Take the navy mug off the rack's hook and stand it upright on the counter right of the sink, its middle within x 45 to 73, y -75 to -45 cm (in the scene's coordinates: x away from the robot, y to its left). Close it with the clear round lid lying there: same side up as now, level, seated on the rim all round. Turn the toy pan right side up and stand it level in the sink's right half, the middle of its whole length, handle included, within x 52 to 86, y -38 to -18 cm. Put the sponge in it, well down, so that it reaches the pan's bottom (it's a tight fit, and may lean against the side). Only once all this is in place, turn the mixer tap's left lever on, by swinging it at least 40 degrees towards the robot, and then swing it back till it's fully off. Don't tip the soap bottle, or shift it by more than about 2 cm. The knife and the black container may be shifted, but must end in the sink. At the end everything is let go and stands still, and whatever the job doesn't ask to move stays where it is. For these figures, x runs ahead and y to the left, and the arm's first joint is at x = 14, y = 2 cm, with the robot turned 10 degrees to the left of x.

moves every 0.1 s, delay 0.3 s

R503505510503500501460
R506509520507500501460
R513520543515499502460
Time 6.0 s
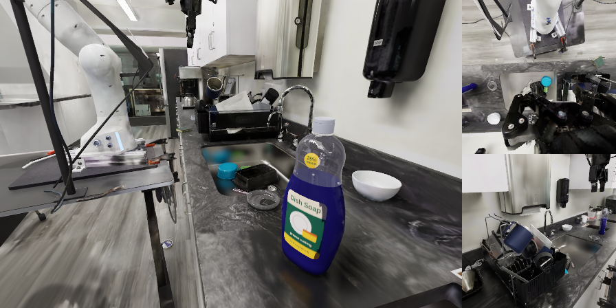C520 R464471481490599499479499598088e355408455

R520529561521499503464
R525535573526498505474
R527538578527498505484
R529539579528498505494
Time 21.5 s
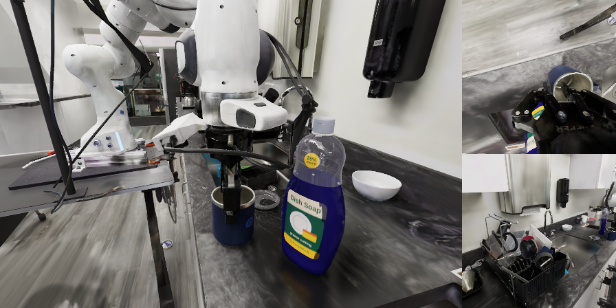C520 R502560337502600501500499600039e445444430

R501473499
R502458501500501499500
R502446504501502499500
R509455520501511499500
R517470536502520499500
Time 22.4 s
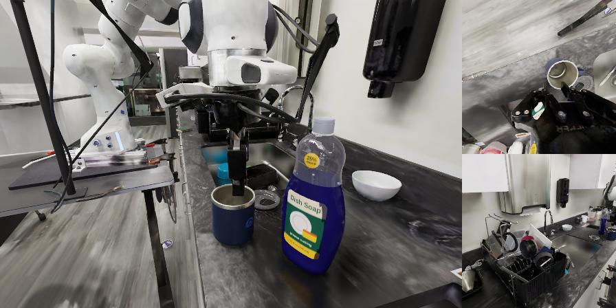C520 R507546341503600500513500599039e443437434

R533522561501533497500
R529535550501524496500
R522548534500515496500
R519558523500508497500
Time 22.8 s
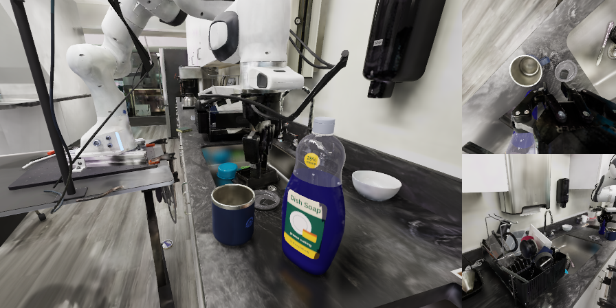C520 R520549363501600500548500588039e447436445

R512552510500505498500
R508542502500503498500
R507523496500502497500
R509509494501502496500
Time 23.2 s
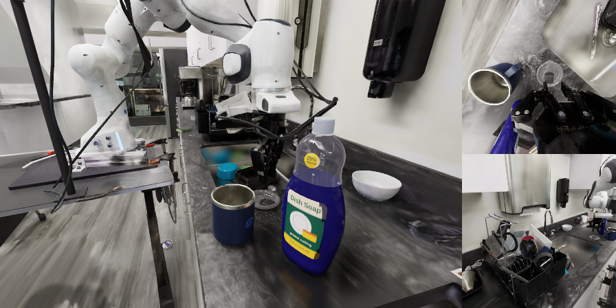C520 R526562376502600500560499580039e451440451

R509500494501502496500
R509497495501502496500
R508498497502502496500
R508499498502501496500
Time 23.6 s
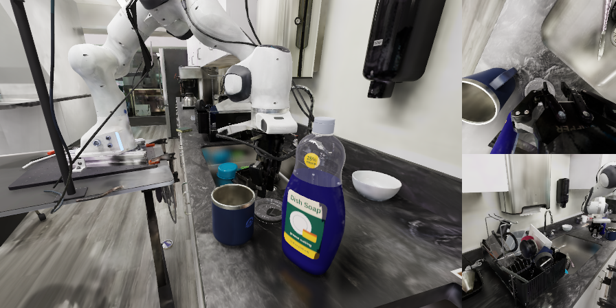C520 R526571377500600498561501579039e454444451

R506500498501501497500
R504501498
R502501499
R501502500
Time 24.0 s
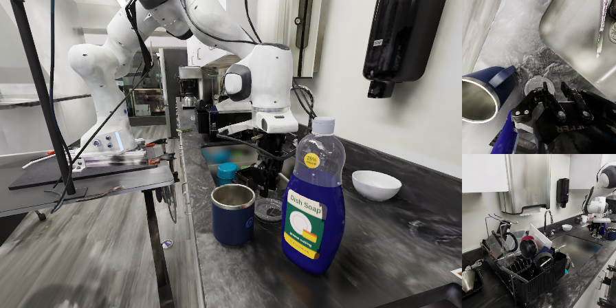C520 R528570376503600499563499578039e454445450

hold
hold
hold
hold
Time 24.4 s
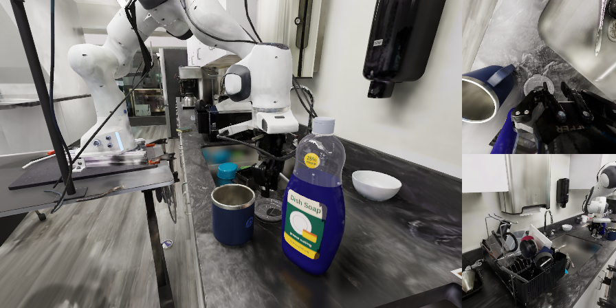C520 R528570376504600500563498578039e454445450

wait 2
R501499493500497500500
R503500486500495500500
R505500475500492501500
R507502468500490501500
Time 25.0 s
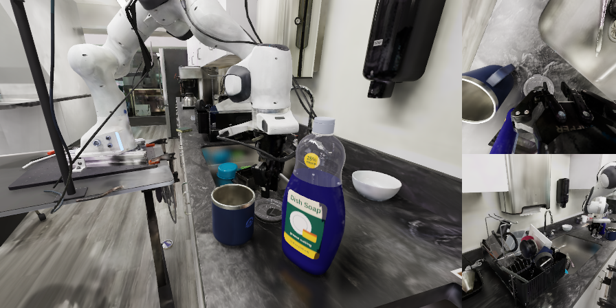C520 R528570376504600499562498578039e454445450

R505502472501490502500
R504503477501492503500
R502502488501494503500
R500501495500496503500
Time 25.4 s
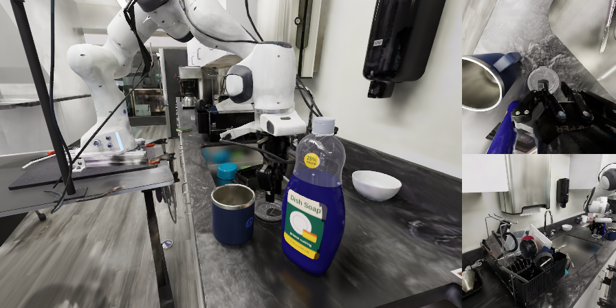C520 R530570369506600499556498583039e455448446

R499500500500497504500
R497499502500498504500
R496499502500499504500
R495498502500499504500
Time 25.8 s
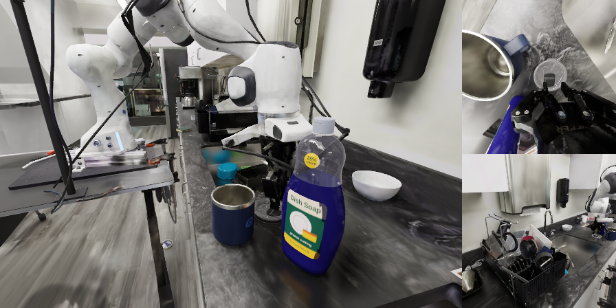C520 R532571364507600499552497585039e455451442

R495498501500500503500
R497499500
R498499500
R498499500
